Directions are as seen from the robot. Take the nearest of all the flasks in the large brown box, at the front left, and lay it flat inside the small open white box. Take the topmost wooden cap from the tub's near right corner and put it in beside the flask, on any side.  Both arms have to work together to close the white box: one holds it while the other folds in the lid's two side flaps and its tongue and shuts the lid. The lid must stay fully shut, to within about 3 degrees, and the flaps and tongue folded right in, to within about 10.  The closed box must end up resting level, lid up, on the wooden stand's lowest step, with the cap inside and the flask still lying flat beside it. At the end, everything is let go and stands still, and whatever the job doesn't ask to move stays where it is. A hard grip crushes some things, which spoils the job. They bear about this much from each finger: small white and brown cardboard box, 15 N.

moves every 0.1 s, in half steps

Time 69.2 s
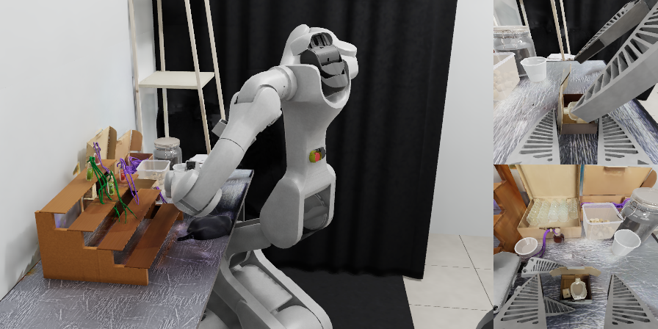C520 R462686731435576507516505599119e562579778 L462704729515549586598504481074e462632577 E500530

L500500500500500500495
L500500500500500500508
hold
hold
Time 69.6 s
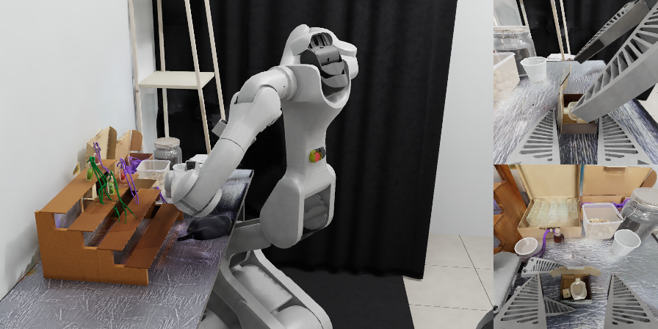C520 R462686731435576507516505599119e562579778 L462704729515549586598504481074e462632577 E500530

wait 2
R493510501
R484518503
R483522502500498500500
R487520501
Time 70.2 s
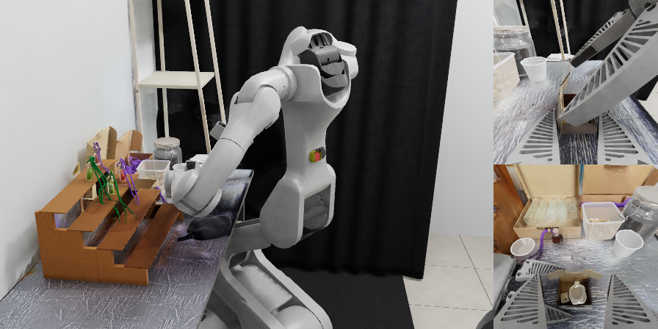C520 R459689732435576507516504599119e560580777 L462704729515549586598504481074e462632577 E500530

R489514499e483492496
R493508498e483484496
R496508501
R494508503499498499500
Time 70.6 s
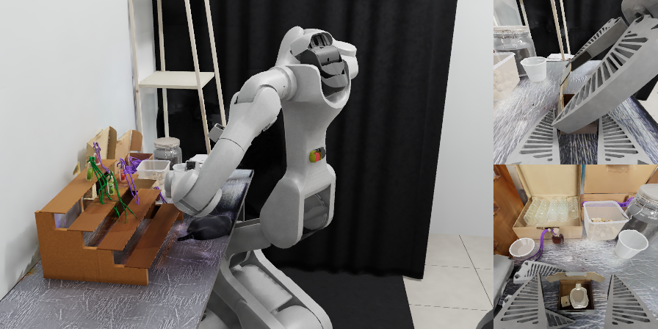C520 R457691731435575506515505599119e557580777 L462704729515549586598504481074e462632577 E500530

R494512503
R493512504
R496510501e485492495
R501506499e486490496
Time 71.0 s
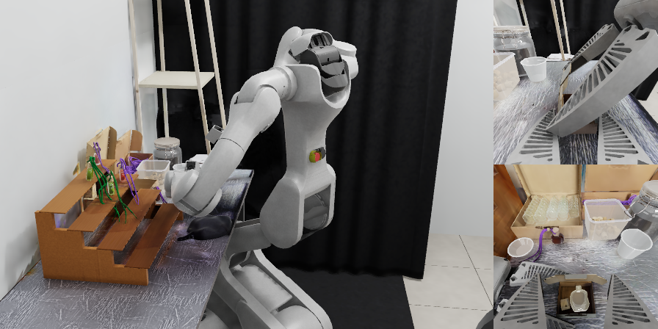C520 R456692732435576505514505599119e555580776 L462704729515549586598504481074e462632577 E500530

hold
hold
hold
R501502501
R501502501
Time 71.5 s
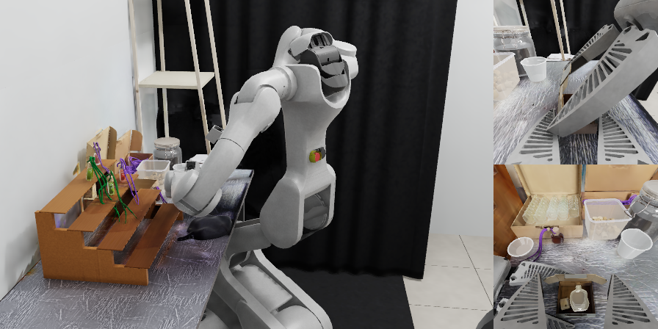C520 R456692732435576505514505599119e555579776 L462704729515549586598504481074e462632577 E500530

R503502500500500500495
R506500500500500500495
R504498499501500501495
R504498499501498501495
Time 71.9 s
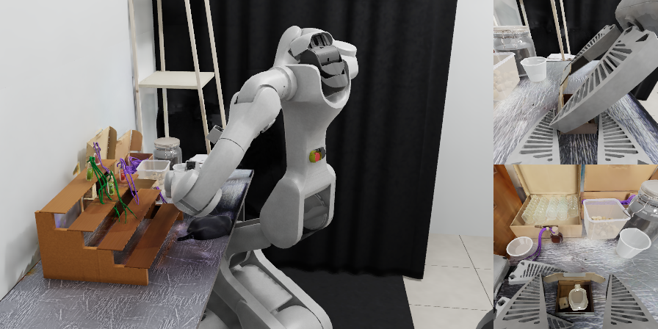C520 R457692732435576506514505599112e555579776 L462704729515549586598504481074e462632577 E500530

R507500496500498500495e492486497
R509500498500500500495e489484497
R504498499500500500495
R504500499500500500495
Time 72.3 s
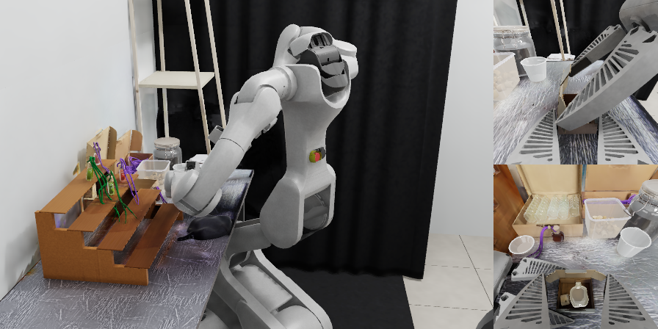C520 R458692731435576505514505599104e554577776 L462704729515549586598504481074e462632577 E500530

R506500500500500500495
R508500500500500500495
R507500499500500500495e490486495
R504498499500500500495e486484494
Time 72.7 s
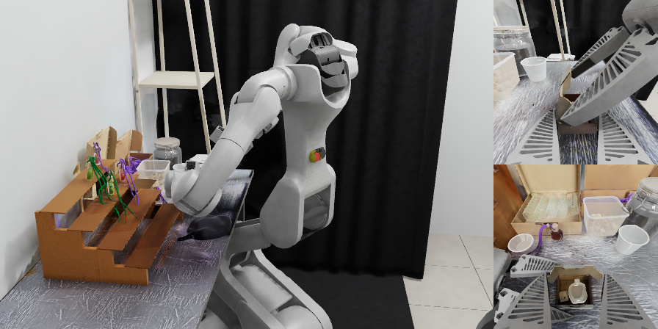C520 R459693732435576505514505599096e553576776 L462704729515549586598504481074e462632577 E500530

R500496497500500500495
R500498497500500500495
R503500497500500500495
R503500497500500500495
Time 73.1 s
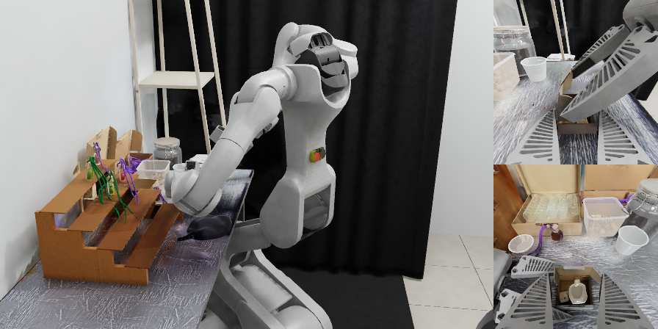C520 R459692732435576506515505599088e553575775 L462704729515549586598504481074e462632577 E500530

R502500496500500500495
R500500497500500500495
R499500499500498500495
R500500500500498500495
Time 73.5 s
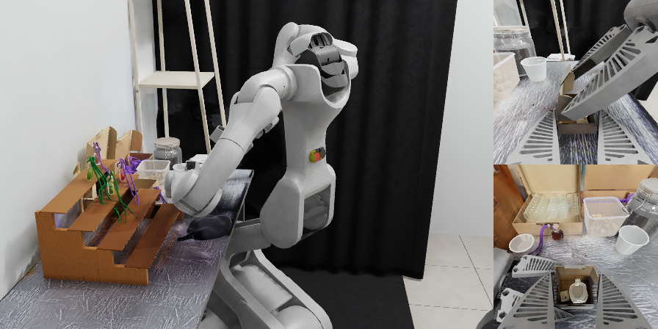C520 R460692731435576505514505599080e552575775 L462704729515549586598504481074e462632577 E500530

R500500500500500500495
R499500501500500500495
R500500500500500500495
R500500500500500500495
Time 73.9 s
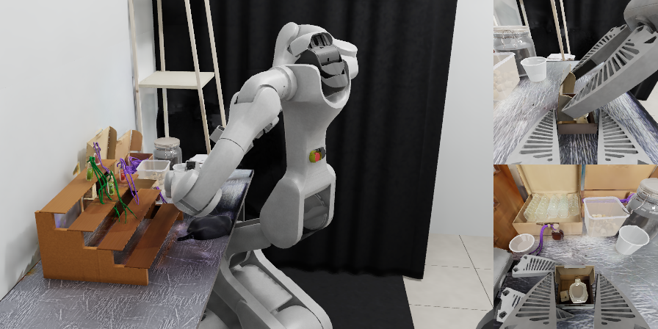C520 R460692731435576505514505599072e553575775 L462704729515549586598504481074e462632577 E500530

R500500500500500500495
R500500500500500500495
R499500501500500500495
R500500503500500500495
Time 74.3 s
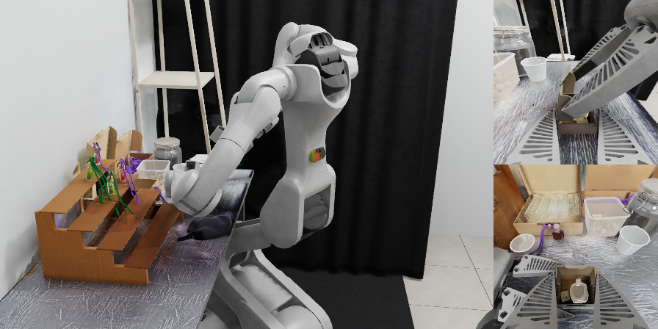C520 R460692731435576505514506599069e553575775 L462704729515549586598504481074e462632577 E500530

R501502501500500500495
R500500500500500500522
R500500500500500500522
R500500500500500500513
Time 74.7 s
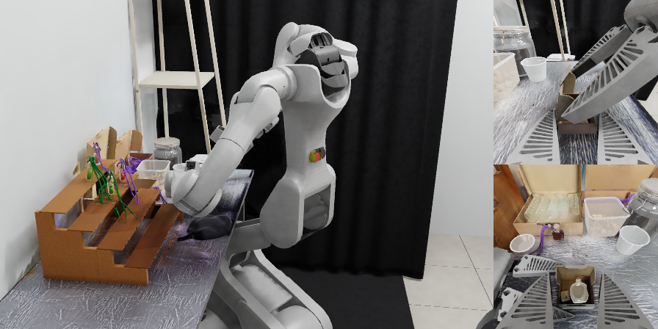C520 R460692731435576505514506599088e553575775 L462704729515549586598504481074e462632577 E500530

hold
hold
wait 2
R510488499
R520474498
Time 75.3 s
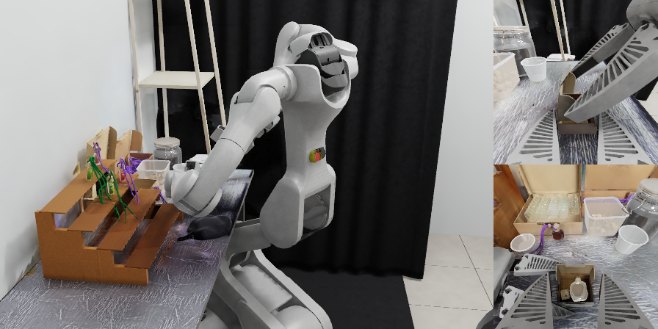C520 R461691731435576505514506599089e553572775 L462704729515549586598504481074e462632577 E500530

R511452498499500487500
R501438499497500476500
R486420499496498471500
R484418506496498469500
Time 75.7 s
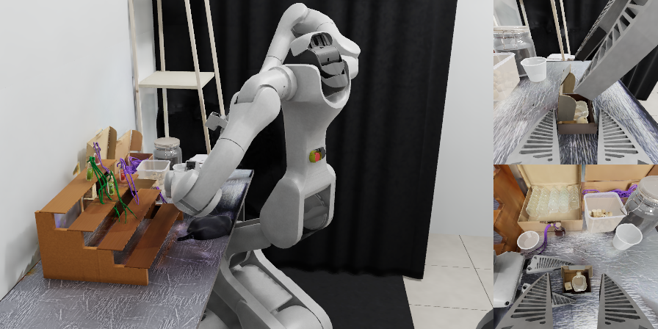C520 R463680730451587502516506599089e554558772 L462704729515549586598504481074e462632577 E500530

R484444509499498482500
R490478507
hold
R497498497
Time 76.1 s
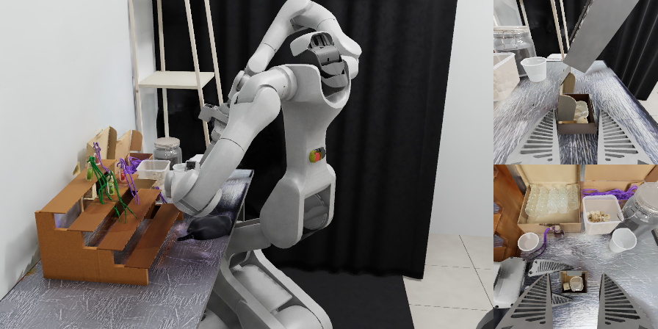C520 R461676732455590503515505599089e553552770 L462704729515549586598504481074e462632577 E500530

R497498497
R497498497
R497498497
hold
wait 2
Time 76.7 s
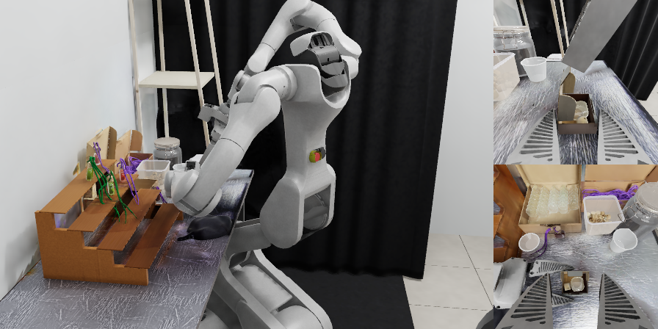C520 R461675731455589502515505599089e553552770 L462704729515549586598504481074e462632577 E500530

R497506500500500500460
R494512500500500500460
R494516500500500500460
R494518500499500501460
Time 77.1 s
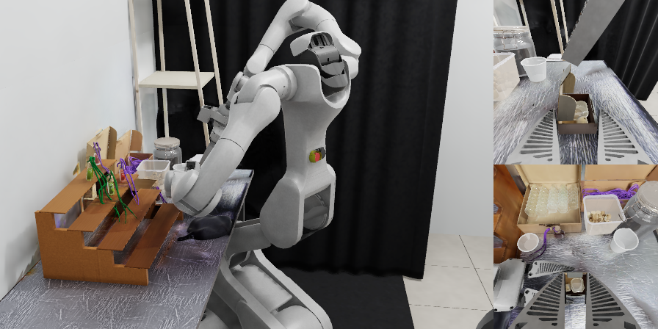C520 R460677731455589502515505599023e552553770 L462704729515549586598504481074e462632577 E500530

R497524500499500501464
R504528502500500500490
R506524500
R506520500
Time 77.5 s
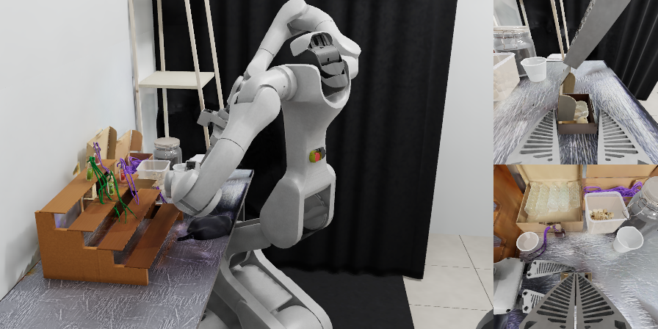C520 R460680731455589502515506599000e551556770 L462704729515549586598504481074e462632577 E500530

R506520503
R506520503
R508518503
R507516505
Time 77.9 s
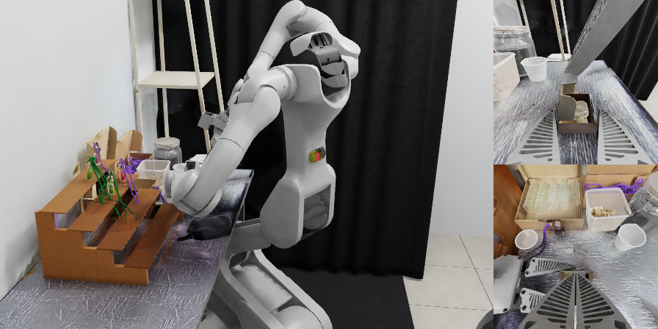C520 R460683731455589502515506599000e550557771 L462704729515549586598504481074e462632577 E500530

R506516503
R506514503
R504510502
R503506503
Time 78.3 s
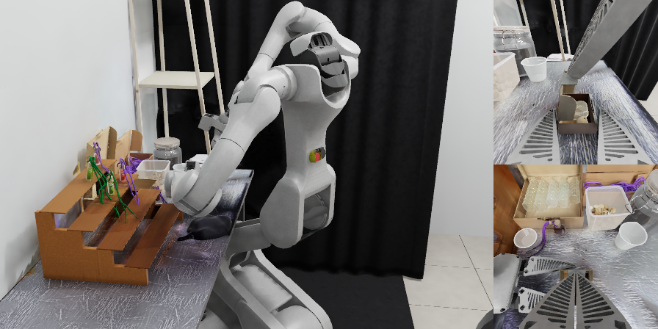C520 R460684731455589502515506599000e550558771 L462704729515549586598504481074e462632577 E500530

R503504503
R503504503
R503504503
R503504503
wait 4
R500502500
R500504500
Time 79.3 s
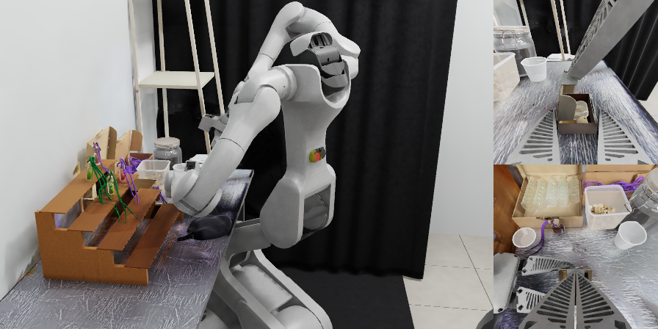C520 R461685731455589502515506599000e550558771 L462704729515549586598504481074e462632577 E500530

R500504500
hold
hold
hold
R487482504
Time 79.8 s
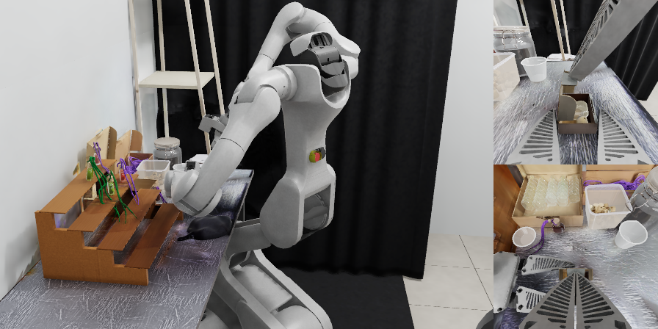C520 R461685731455589502515506599000e549558771 L462704729515549586598504481074e462632577 E500530

R477466505
R454468506
R440484508
R455504503
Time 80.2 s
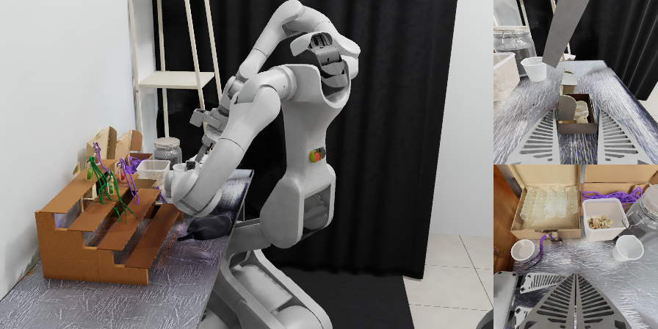C520 R452681734454589503516505599000e547557769 L462704729515549586598504481074e462632576 E500530

R476522497
R509528489
R532528487e512526513
R546528488e522524518
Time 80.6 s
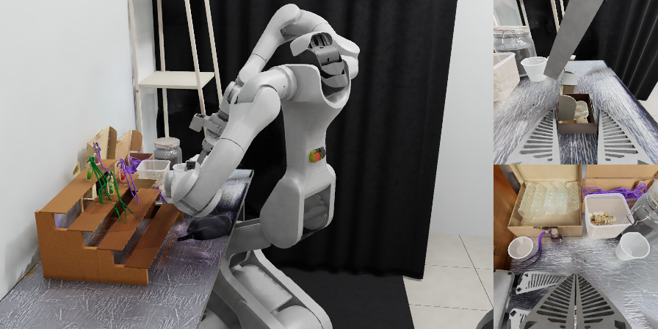C520 R453685733454589503515505599000e546561770 L462704729515549586598504481074e462632576 E500530

R549526488
R544528489
R534528490
R522520491
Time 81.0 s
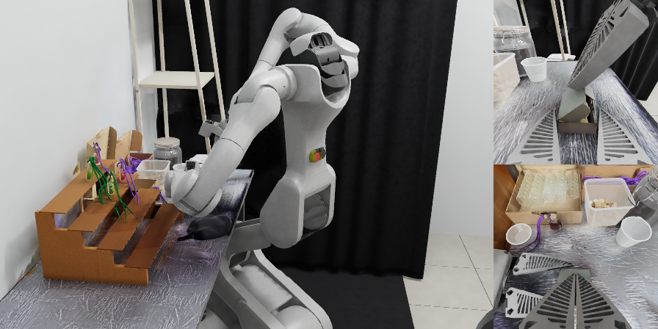C520 R461691732455589502515505599000e549564772 L462704729515549586598504481073e462632576 E500530

R515518492
R512518495
R512518495
R509516495
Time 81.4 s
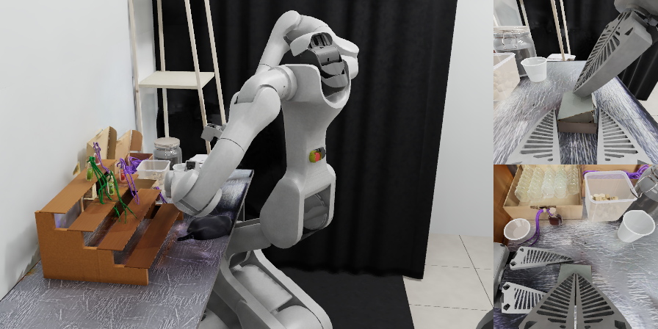C520 R463694731455589502516505599000e549566772 L462704729515549586598504481073e462632576 E500530

R509516495
R507512496
R504510496
R503510494
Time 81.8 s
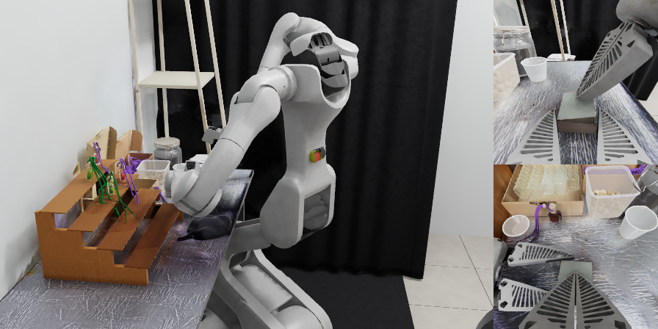C520 R464696731455589502515505599000e548568773 L462704729515549586598504481073e462632576 E500530

R503510497
R501508499
R500504500
hold
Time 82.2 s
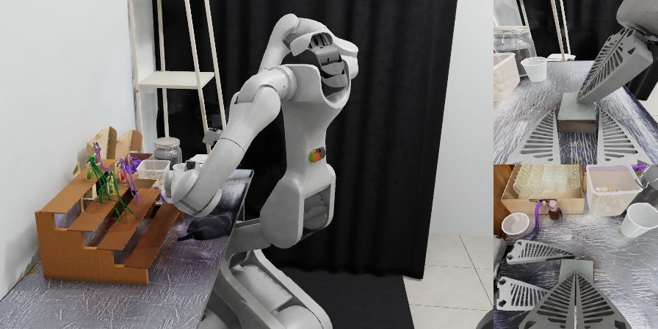C520 R464697731455589502515505599000e548568773 L462704729515549586598504481073e462632576 E500530

hold
hold
R500502500
hold
R500504500
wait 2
R501502499
R501504499
R501504499
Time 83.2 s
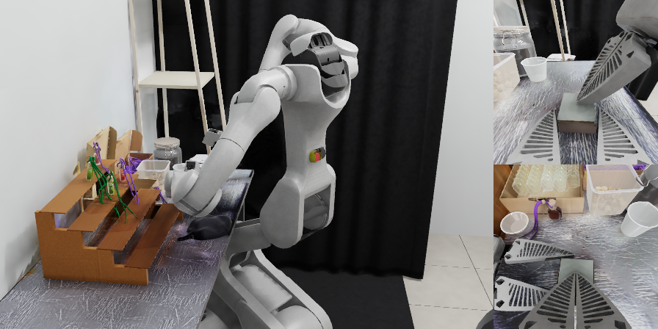C520 R464698731455589502515506599000e548569773 L462704729515549586598504481073e462632576 E500530

hold
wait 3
R500478500 L500500500500500500514
R500454500 L500500500500500500508
R500440508
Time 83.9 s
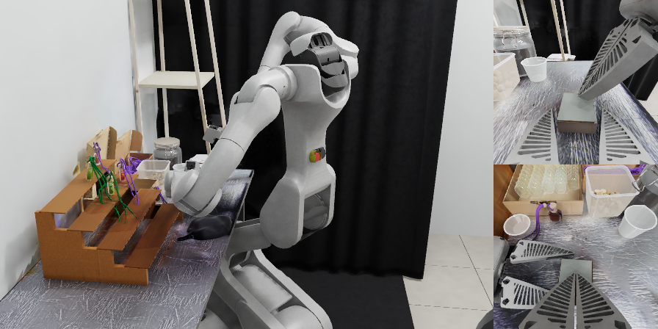C520 R465694731455589502515505599000e550566773 L462704729515549586598504481082e462632576 E500530

R501438518
R505444536
R509452546
R512462546e555480510
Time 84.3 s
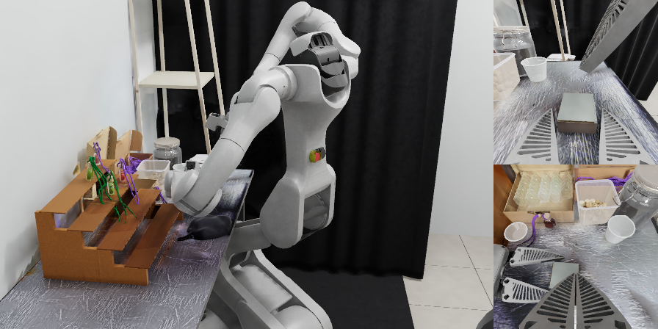C520 R466684738455589502515505599000e558558774 L462704729515549586598504481081e462632576 E500530

R503474524e534494507
R505480520
R505480520
R505480523
